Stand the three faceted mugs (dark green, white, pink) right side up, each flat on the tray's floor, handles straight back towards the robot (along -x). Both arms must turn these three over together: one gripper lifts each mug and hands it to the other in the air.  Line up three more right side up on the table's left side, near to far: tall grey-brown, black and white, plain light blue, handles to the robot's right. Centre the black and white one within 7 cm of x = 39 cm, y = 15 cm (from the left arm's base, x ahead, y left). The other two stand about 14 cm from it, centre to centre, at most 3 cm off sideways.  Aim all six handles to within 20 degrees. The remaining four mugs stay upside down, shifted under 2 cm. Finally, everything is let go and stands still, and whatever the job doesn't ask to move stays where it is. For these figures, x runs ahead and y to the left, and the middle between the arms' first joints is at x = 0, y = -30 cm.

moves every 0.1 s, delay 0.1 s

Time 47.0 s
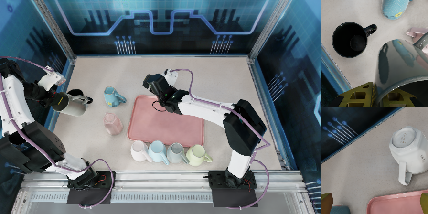C560 R496666385481552583585551488093 L390656349520591535582504443007

R522538510485496467500 L487527471480516509495
R522538510485496467500 L486531478478516507495
R523537510485496467500 L484535484476516506495
R524535506487497470500 L485537488476512504495
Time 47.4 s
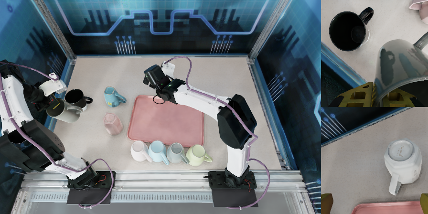C560 R496666391489560579594532489093 L385660347514595528565512425007

R523534503488498474500 L488531489479508503495
R522533499489499477500 L492524489482504503495
R519531499490500480500 L493520489484501502495
R517531499491500483500 L494518488484498501495
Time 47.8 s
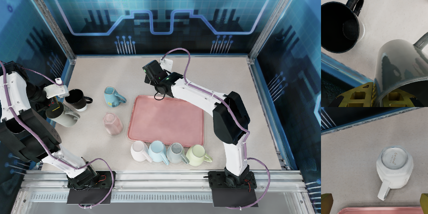C560 R498667394496565576598518490093 L382668349513597518551509414006

R517530499492500484500 L495518486484495500495
R517530499492500484500 L497518484485493500495
R516529500492501485500 L499519483485492500495
R515528500492501485500 L500522482484491499495
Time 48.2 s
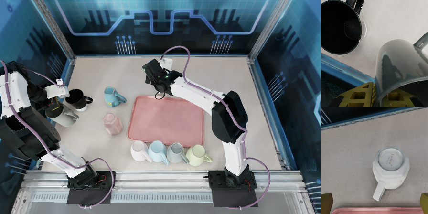C560 R499668395499566575599512491093 L381669351512598518547510412006

R515528500492501486500 L501524479483491498495
R515528498493501486500 L503523477482491498495
R515529497493501487500 L503521476482491498495
R514529497493501488500 L503519476482491497495
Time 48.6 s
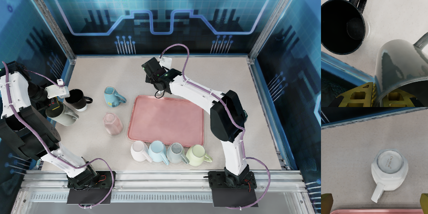C560 R499667396501567574599510491093 L380670352511598519546512412006

R514529497493501488500 L503519476482490497495
R513529497493501489500 L503519476482490497495
R512525497494501490500 L504517477483491497495
R508515497496500493500 L505512479486491497495
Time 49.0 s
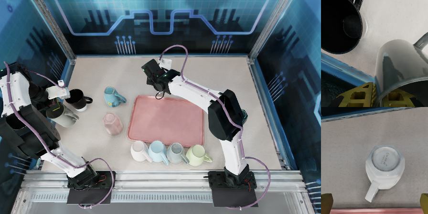C560 R500672396505570572599503490093 L379673351510598515547509412006

R505505498499500497500 L506505482489493497495
L506501485492494497495
L506500489494496497495
L505499493497498498495
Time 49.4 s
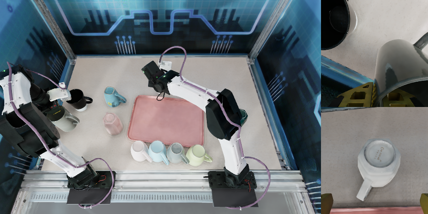C560 R502675396508571570599498490093 L380675347511599507552500415006

L503499497
hold
hold
hold
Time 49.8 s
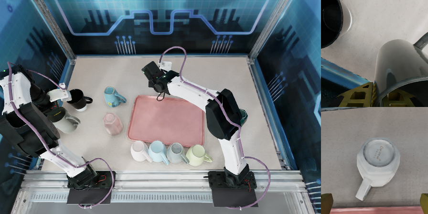C560 R502675395509571570599498490093 L381675346512599505554498416006

R499496501
R498495501
R498495502
R498495501
R499499505 L500505500
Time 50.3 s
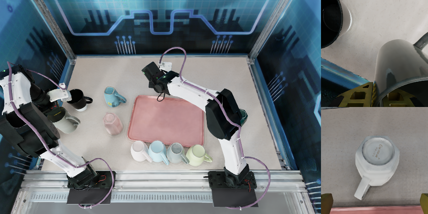C560 R502676395509571570599497490093 L381675346512599505554498416006

R500504509 L500510500
R503511516 L499518501501498500495
R505518521500498500500 L496522504502497501495
R504528526499497500500 L494523508504497503495
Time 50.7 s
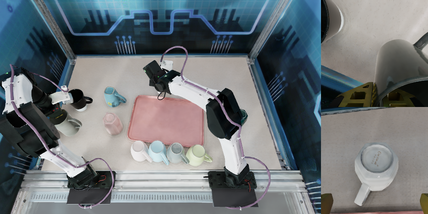C560 R504675398509569571599499489093 L382679343515599501554493416006

R501539527497496499500 L492523510505497503495
R496544524496496499500 L492520511505497503495
R492540521496496500500 L492517511505498503495
R489528519498496502500 L492514511505498503495
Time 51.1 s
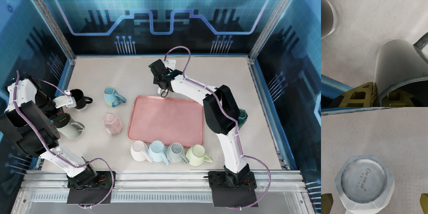C560 R508683406511570571599497488093 L382686343515599501555493417007

R489518519499496503500 L493514510504498503495
R491515517500497503500 L493512509504498502495
R490515515499497503500 L493511509504499502495
R490515510499497502500 L494510508503499502495
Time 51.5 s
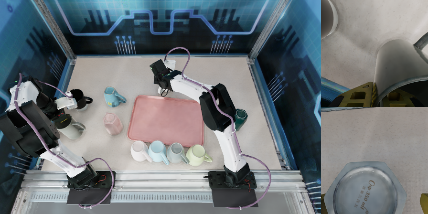C560 R508687410510570571599497489093 L382689344514599502555494417007

R489513507498497502500 L494509508503499502495
R490512504498497502500 L494507507503499502495
R490511504498497502500 L494506507503499502495
R490511504498497502500 L495505507503499502495
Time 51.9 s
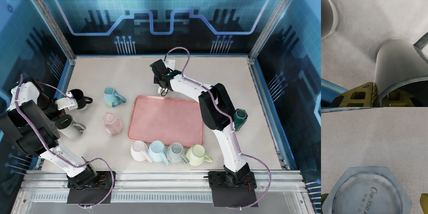C560 R508688411510570571599497489093 L382690344513599503555495417006

R490511504498497502500 L495505507503499502495
R492510503498498502460 L495504507503499501535
R495507501499498501460 L495503506502499501535
R498502500500499501478 L495503506502499501523
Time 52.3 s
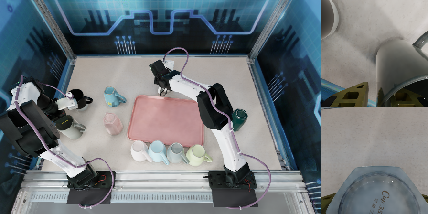C560 R506690412508571570600498491076 L382690344513599504555496417028

R498502500500500501478 L496503505
R498502500500500501478 L497503503
R498502500 L498501501
R499495500 L499497501
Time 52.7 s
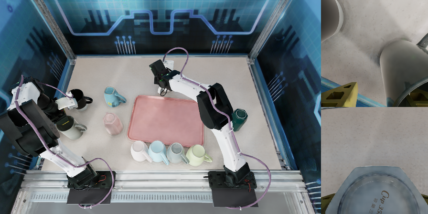C560 R506690412508571570600498491076 L381691345512599505556497417040

R499489500 L499494501
R498474500 L499489501
R499459499 L499485501
R501451499 L499482500
R502442497503502503490 L500479499
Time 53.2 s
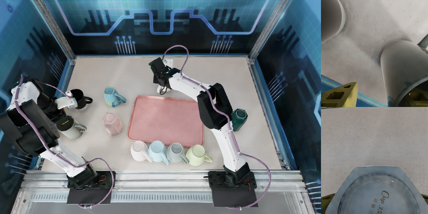C560 R504687412506572569600499493076 L380690346512599506556498417040

R501437492503502506490 L501478497
R502436489504502508490 L501478496
R498429484506503516490 L502469495
R498429488508503515490 L503473494
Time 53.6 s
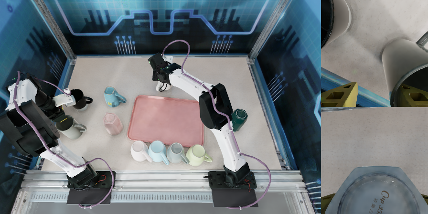C560 R503683411503575566600501494076 L380686347511599506556499417040

R495423485511504521490 L504466493
R493429481511504524490 L517466493498497496500
R491435478510504529490 L529461494498494494500
R485437480512504532490 L542466493498491492500
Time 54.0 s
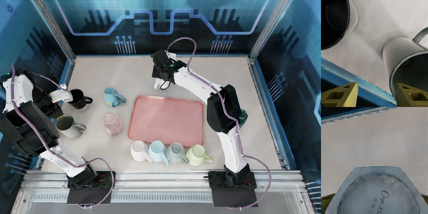C560 R503674406494575566598516492076 L380679348511599507557499418040

R480435482513503535490 L551468494499490490500
R478434483514503537490 L554469494499487488520
R476432483515503538490 L554472495499485486520
R476431483516503539490 L554476496498483484510
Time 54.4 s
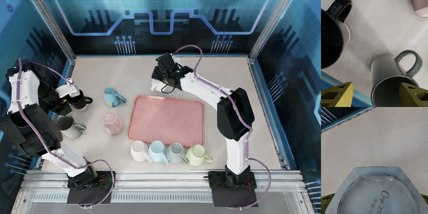C560 R502671399478571567592539488076 L392674349518598507564494423055

R476430483516502539490 L554477497498482482500
R476430482516502540490 L555477497497481480500
R477428483516502541490 L555477496496480478500
R482431489515501533490 L542481493496485483500
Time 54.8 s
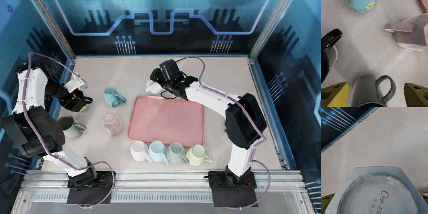C560 R498669392463562569578561487076 L406671352530595509573483434060

R482429489515501533490 L542480492495486482500
R483427487516501535490 L545478492494485481500
R484428480515501538490 L551474493493484478500
R486430484515500532490 L540476491494488483500
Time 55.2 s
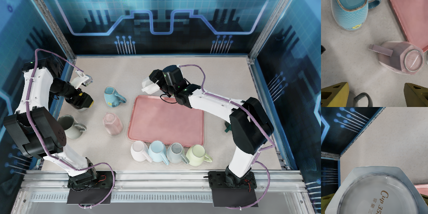C560 R496667387453551572563577487076 L416669354543590511578469446060

R485427485515500534490 L540474491494487482500
R489428491515500528490 L529478490495491486500
R490428485515500532490 L535473490494490483500
R489426480515500535490 L540470491493488480500
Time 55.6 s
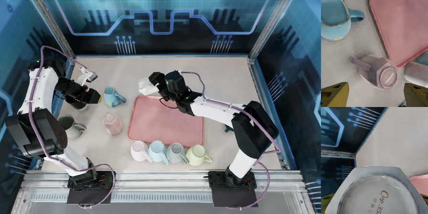C560 R493666383445541573548587487076 L425666355553584512579456457060

R491430483515500531490 L534473490494491484500
R491427481515499533490 L535468491493490482500
R495427487515500529490 L525473491495493486500
R496426482515499532490 L530469492494491483500
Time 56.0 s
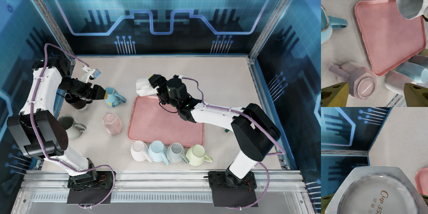C560 R491665379440530574533594488076 L434662355563577512576443468060

R496428485514499528490 L524472492496494487500
R496426479514499532490 L529465493494493483500
R498429483514499528490 L522469493497495487500
R499427478514499532490 L527463494495493484500
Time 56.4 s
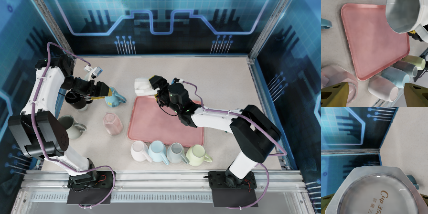C560 R490663376436520574519598489076 L440659355570570511571433478060

R501430483514500528490 L522466494498495487500
R502428479514499532490 L526460495497494484500
R503427477514499534490 L526456496497493483500
R504429478513500532490 L524456497498494484500
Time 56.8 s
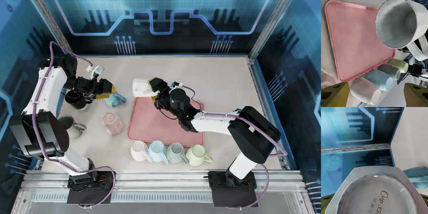C560 R488660371433510573504599491076 L446655354577563510564424489060

R505431479513500531490 L522456498499495484500
R508434481512501530490 L519458499500495485500
R510438483511502529490 L518460498501496486500
R511444485510502526490 L516462498503497488500
